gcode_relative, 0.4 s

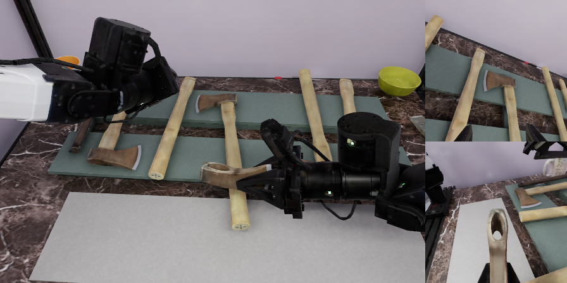R 203 -5 155, 15 96 -25, 98 -18 -10, 14. L 397 155 212, 86 -22 -46, 4 -87 49, 49. Camera -120 30 562, 71 4 -70, 5 -100 -1

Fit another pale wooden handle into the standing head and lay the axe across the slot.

T1 G91 G1 X-33.3 Y-29.7 Z-50.2 A-7.2 B-3.2 C19.4 S0.0
T2 G91 G1 X76.5 Y-1.6 Z-64.6 A16.8 B0.6 C-4.2 S49.1
